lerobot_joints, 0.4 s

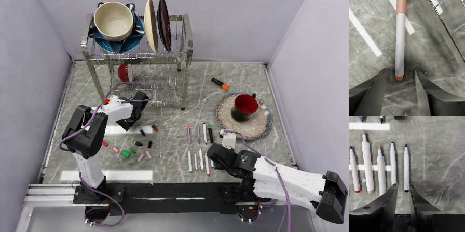R joints 58 47 25 -46 30 52, 132 -199 54, 60 3 -80, 3 -100 -2, 21. L joints -26 106 62 -40 -37 -81, 334 228 20, 35 50 -79, 85 -53 3, 45. Camera -172 20 956, 50 -3 -87, -1 -100 2
{"right_j1.pos": 58.1, "right_j2.pos": 47.4, "right_j3.pos": 25.0, "right_j4.pos": -46.4, "right_j5.pos": 29.7, "right_j6.pos": 52.4, "right_grip.pos": 24, "left_j1.pos": -26.0, "left_j2.pos": 106.1, "left_j3.pos": 62.3, "left_j4.pos": -39.8, "left_j5.pos": -37.5, "left_j6.pos": -81.4, "left_grip.pos": 51}

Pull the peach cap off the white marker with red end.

{"right_j1.pos": 58.3, "right_j2.pos": 46.8, "right_j3.pos": 25.8, "right_j4.pos": -48.5, "right_j5.pos": 32.0, "right_j6.pos": 52.8, "right_grip.pos": 24, "left_j1.pos": -26.1, "left_j2.pos": 107.4, "left_j3.pos": 62.1, "left_j4.pos": -38.9, "left_j5.pos": -39.7, "left_j6.pos": -80.4, "left_grip.pos": 51}
